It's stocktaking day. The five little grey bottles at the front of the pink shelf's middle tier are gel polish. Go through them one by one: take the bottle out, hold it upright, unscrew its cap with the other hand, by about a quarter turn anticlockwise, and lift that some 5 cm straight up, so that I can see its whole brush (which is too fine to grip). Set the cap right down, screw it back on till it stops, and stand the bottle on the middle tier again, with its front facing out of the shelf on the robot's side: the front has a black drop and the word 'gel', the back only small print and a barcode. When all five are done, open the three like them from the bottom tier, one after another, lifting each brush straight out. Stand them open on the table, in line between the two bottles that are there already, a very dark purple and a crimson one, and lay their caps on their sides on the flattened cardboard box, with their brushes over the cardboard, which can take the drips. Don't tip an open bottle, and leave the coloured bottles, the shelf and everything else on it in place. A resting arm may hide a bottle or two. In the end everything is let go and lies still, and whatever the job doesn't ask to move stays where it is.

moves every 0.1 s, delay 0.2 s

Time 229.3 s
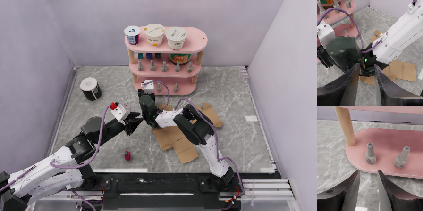C557 R484716417490508599599498511032 L483673353578503562562501421026

R496507544507498500500
R495503534507497500500
R492498524507496500500
R492493511505495500500
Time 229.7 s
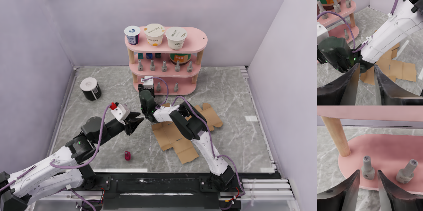C557 R484721431494505600600499506032 L483673353578503562562501421026

R492488505505495500500
R493487501504495501500
R493487500504496501500
R493488500504496501500
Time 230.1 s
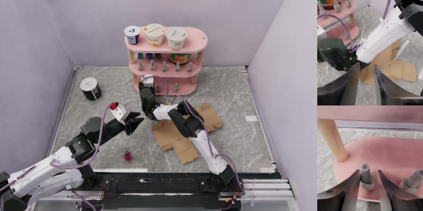C557 R484723435493504600600498507032 L483673353578503562562501421026

R494488501504497501500
R495489500504497501500
R496491500503498501500
R497494500
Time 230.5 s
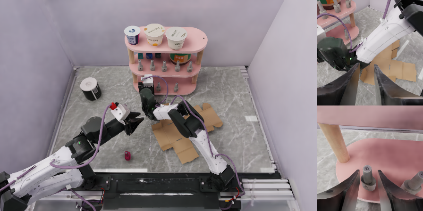C557 R483722435491502600600498509032 L483673353578503562562501421026

R499497500
hold
hold
hold
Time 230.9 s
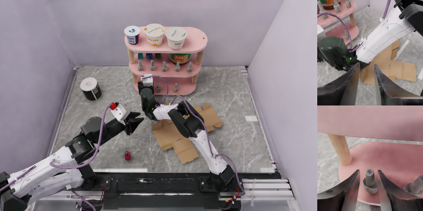C557 R483720436490500599599499510032 L483673353578503562562501421026

R501499500500500500469
R501499500500500500469
R501499500500500500480
R501499500500500500489
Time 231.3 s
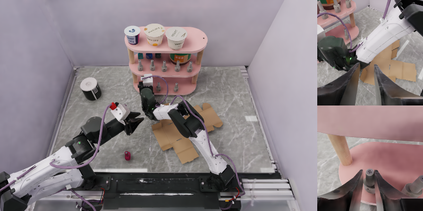C557 R483720436490500599599498510017 L483673353578503562562501421026

R501493500500500500489
R501487500500500500489
R501480498
R502473496
R503462480
R505451465
R510441445500497501490 L500500500500500500520
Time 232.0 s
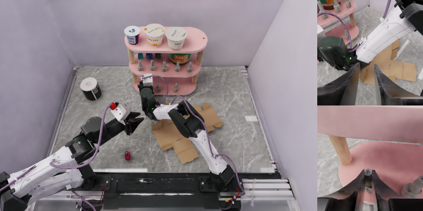C557 R483720436490500599599498510013 L483673353578503562562501421026

R508436429501493501490 L500500500500500500520
R510442420501484500490 L500500500500500500514
R512451418500477500490
R515462420500470499490 L499510500498502502500
